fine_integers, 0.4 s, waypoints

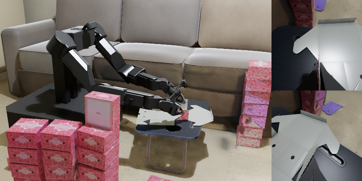R 689 -79 315, 67 56 -49, 66 -75 5, 0. L 661 94 311, 74 18 -65, 22 -97 -2, 2. Camera 992 -1665 1029, -32 88 -34, 94 34 0
68889,-7921,31523,-22931,-9136,-13681,0,66094,9366,31097,-27423,-2975,-12615,214

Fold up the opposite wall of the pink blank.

66144,-7175,32021,-23336,-9142,-13026,0,66075,9535,31023,-27440,-3055,-12545,0
